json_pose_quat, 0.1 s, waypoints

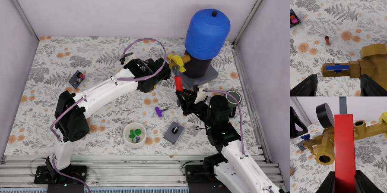R 270 -170 226, 80 56 -22, 49 -82 -29, 18. L 350 33 220, 65 32 -69, 46 -89 3, 49. Camera -161 4 956, 49 -4 -87, -1 -100 4
{"right": {"position": [0.270, -0.170, 0.226], "rotation": [0.275, -0.772, -0.120, -0.560], "gripper": 0.018}, "left": {"position": [0.350, 0.033, 0.220], "rotation": [0.080, -0.891, -0.226, -0.386], "gripper": 0.049}}

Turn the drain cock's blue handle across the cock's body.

{"right": {"rotation": [0.274, -0.774, -0.118, -0.558], "gripper": 0.000}, "left": {"position": [0.354, 0.033, 0.212], "rotation": [0.082, -0.887, -0.238, -0.386], "gripper": 0.050}}
